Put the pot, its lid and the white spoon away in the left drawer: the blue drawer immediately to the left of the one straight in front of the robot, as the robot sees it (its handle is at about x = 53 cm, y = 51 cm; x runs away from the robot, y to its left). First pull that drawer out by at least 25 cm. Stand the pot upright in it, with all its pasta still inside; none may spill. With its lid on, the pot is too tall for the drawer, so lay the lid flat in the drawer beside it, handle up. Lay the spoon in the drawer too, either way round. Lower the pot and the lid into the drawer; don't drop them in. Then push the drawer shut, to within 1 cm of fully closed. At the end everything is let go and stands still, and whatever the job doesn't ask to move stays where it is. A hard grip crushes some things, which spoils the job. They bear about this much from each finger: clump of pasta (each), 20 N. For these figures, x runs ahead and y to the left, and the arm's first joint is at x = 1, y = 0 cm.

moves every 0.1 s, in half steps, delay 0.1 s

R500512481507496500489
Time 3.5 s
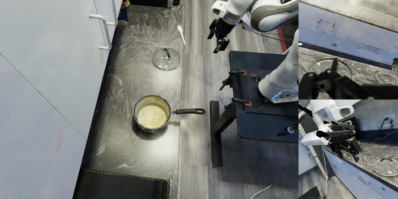C563 R576693423484599499517502402088e695585399

R500522462514490501489
R499548418529478501474
R497570384542470503483
R498586356547462504485
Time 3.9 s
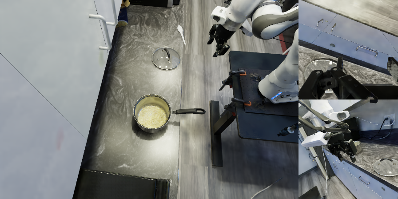C563 R576698414484598509526513404064e693585396

R502592344548456506500
R503592341544452506500
R503590341539450506500
R505588340532448506500
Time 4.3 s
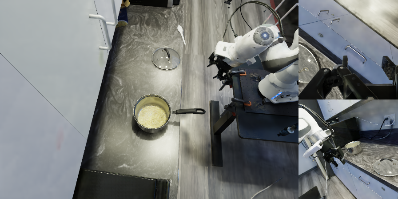C563 R577711389478593529548537421060e686584390

R504586338526446505500
R500582336518444503480
R494578330511444503480
R482576323505448504483
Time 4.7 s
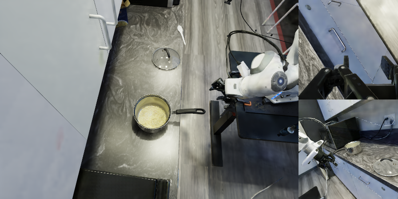C563 R580723365465587535568549446047e672584385

R478578319502450503493
R463578318501456506500
R450578317502460511500
R435578315499464514500
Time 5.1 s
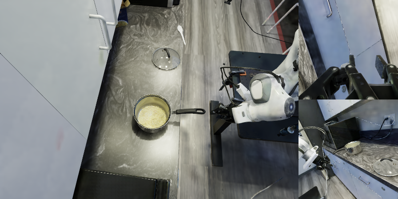C563 R579731343454585526577553465040e654586384

R426578315497466518500
R415580320495468522500
R406580328494468525500
R401582331491468527500
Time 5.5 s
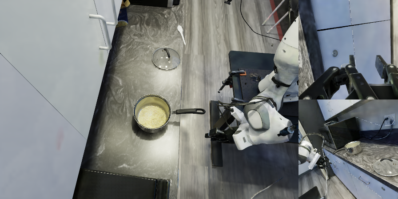C563 R568741314439578513576562482040e629600377

R398580335490470530500
R403576346489474528500
R410570354491476527500
R428554383493482523500
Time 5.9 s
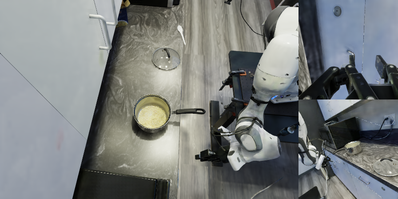C563 R555752292428570498570571491040e616615368

R442540409493486519500
R460524443496492512500
R473510467496498509500
R481500484498500508500
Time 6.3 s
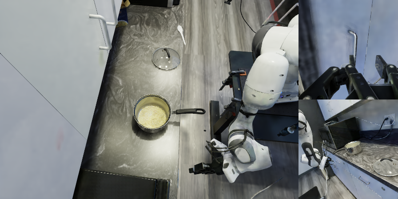C563 R550757282425566492566575493040e611624363

R486494490500500507500
R488494491500500507500
R490494492
R491496494
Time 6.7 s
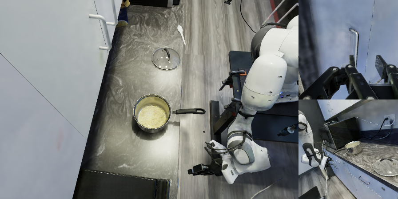C563 R549757281424564492565576493040e611626362

R495498496
hold
hold
hold
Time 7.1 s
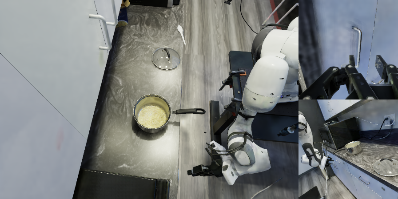C563 R548757280423563491564577493040e611626361

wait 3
Re481512523
Re465524545
Re450538564
R504504507e444548577
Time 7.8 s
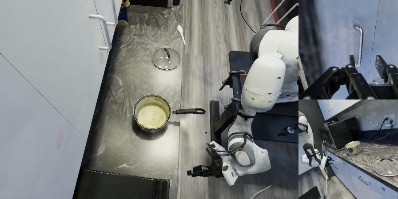C563 R548756279422562491562578492040e608629365

R504504510e444554581
R504502507e449560578
R506498501e460554565
R505498497
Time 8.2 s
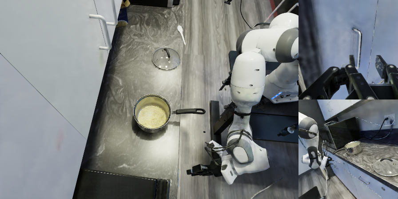C563 R548757281423563492564577492040e601635373

R504496495
R501494497
R499492498
R496492500
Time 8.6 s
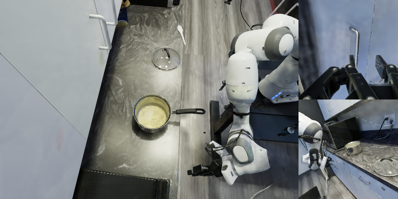C563 R549757280423564492564576493040e599639378

R497494502
R498498504
R499498506
hold
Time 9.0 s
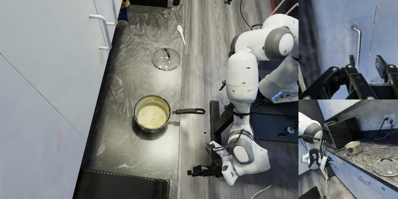C563 R548757280423563492564577493040e599639378

hold
hold
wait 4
R489510497500500500495
R477522493500500500495
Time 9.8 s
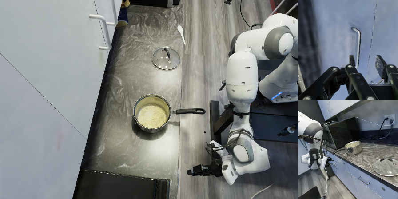C563 R548757280423563492564577493039e598640378

R458544489500500500489
R440564483499500498493
R439576477500500496495
R444578471
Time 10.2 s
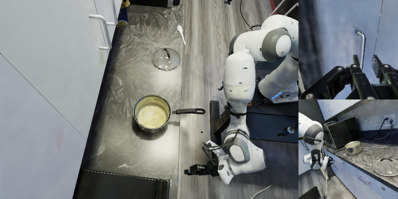C563 R543759281422562492562578493027e598642378

R455570469
R462560469
R469548472
R474542476
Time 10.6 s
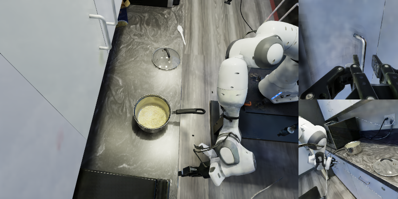C563 R536767280423563493563577493027e596649376

R479536478
R483534480
R484532482499496498473
R484530482499496498473
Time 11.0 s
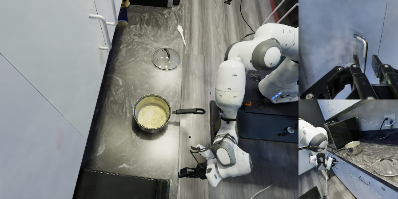C563 R534768280423563493563577493026e596652376

R488528481499496498475
R491526482498498497486
R506516482498498497492
R517508482498498497492
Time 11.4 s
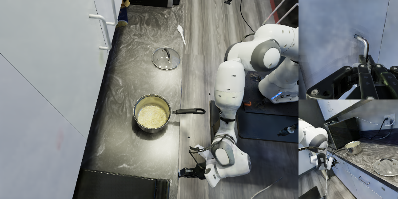C563 R534769279422563493563577493008e596652375

R548508480498498497492
R580508477
R626508472
R664508469
R691506467
R705506467497498495492
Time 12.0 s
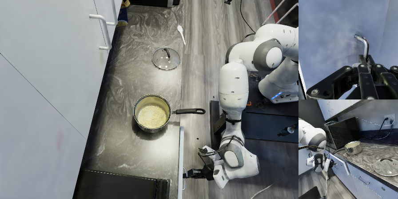C563 R545769278422562493563578493008e597651374

R710506467497498495492
R706506469497498495492
R700504470497498495492
R696504471497498495492
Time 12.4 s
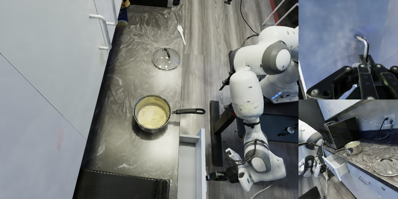C563 R572769275422562493562578494008e600649367

R684504474495498496492
R673502476
R640502479
R609502482
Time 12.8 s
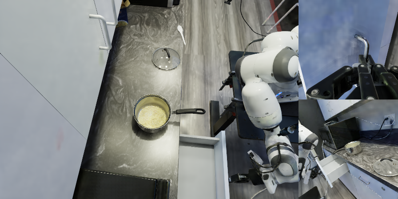C563 R597769273422563491563577494008e604648358

R567502487
R534502491
R515502493
R510502494
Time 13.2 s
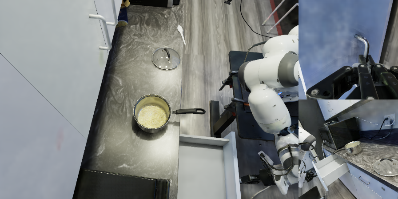C563 R607769272423563490563577494008e606649353

R510502494
R510502494
R509502495
R507502493
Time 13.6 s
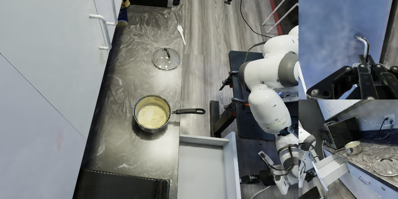C563 R607769272423563491564577494008e606649353

R506502494
R503502493
R501502494
R499502494
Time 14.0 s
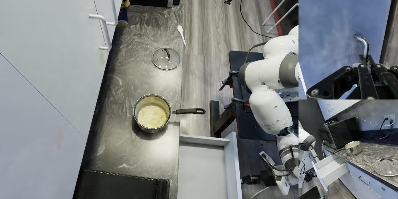C563 R608769271423563492564577493008e607649352

R499502494
R499502494
R499502494
R499502494
R499502494
R499502494
R499502494
R497500495500500500519
R497496495500500500519
R495494496500500500519
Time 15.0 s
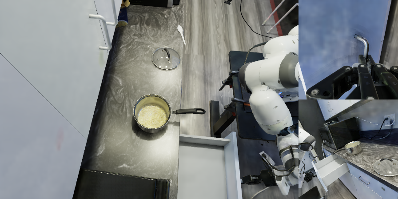C563 R608769271423563492564577492013e607649352

R491496505502498499510
R500492531
R511484548
R521456579505498497500
